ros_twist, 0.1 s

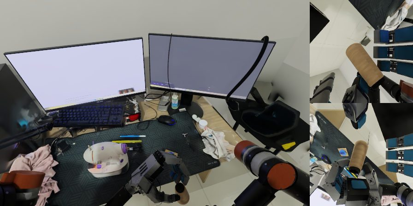R 242 -128 149, 79 13 -60, 28 -95 15, 73, tips -99 -54 143, -121 -142 145, -93 -159 142, -67 -177 139. L 315 -79 173, -40 -73 -55, 88 -48 1, 24, tips -99 65 136, -98 113 134, -62 112 121, -34 124 113. Base. Camera 128 1 743, 75 1 -66, 0 -100 -1

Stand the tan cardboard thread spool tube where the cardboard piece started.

right_twist: {linear: {x: 0.000, y: 0.000, z: 0.000}, angular: {x: 0.00, y: 0.00, z: 0.00}}
right_gripper: {position: 0.074}
right_thumb: {thumb_x: 0.000, thumb_y: 0.000, thumb_z: 0.000}
right_index: {index_x: 0.000, index_y: 0.000, index_z: 0.000}
right_middle: {middle_x: 0.000, middle_y: 0.000, middle_z: 0.000}
right_ring: {ring_x: 0.000, ring_y: 0.000, ring_z: 0.000}
left_twist: {linear: {x: 0.003, y: -0.013, z: 0.005}, angular: {x: 0.00, y: 0.03, z: -0.06}}
left_gripper: {position: 0.023}
left_thumb: {thumb_x: 0.000, thumb_y: 0.000, thumb_z: 0.000}
left_index: {index_x: 0.000, index_y: 0.000, index_z: 0.000}
left_middle: {middle_x: 0.000, middle_y: 0.000, middle_z: 0.000}
left_ring: {ring_x: 0.000, ring_y: 0.000, ring_z: 0.000}
cmd_vel: {linear: {x: 0.000, y: 0.000}, angular: {z: 0.00}}
